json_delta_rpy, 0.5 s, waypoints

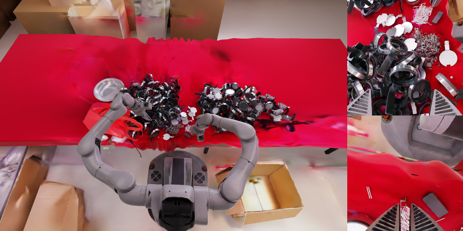R 564 -119 30, 25 7 -96, -26 97 1, 15. L 623 218 215, 30 -36 -89, -95 0 -32, 92. Camera -147 3 1425, 53 3 -85, 5 -100 0

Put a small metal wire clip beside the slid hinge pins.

{"right": {"position": {"x": 1.4, "y": -3.0, "z": -15.4}, "rotation": {"roll": -0.6, "pitch": -0.2, "yaw": 0.9}, "grip": 0.13}, "left": {"position": {"x": 0.0, "y": 0.2, "z": 0.0}}}
